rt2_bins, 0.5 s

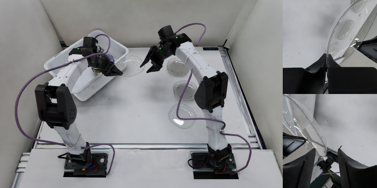R 426 15 198, 18 62 -76, -29 -71 -64, 38. L 406 146 190, 34 -57 -75, 44 -61 66, 3. Camera -124 22 856, 51 2 -86, 0 -100 -2

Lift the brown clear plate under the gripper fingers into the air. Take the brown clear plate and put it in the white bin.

0 146 76 110 123 130 120 138 159 170 132 124 118 174 255
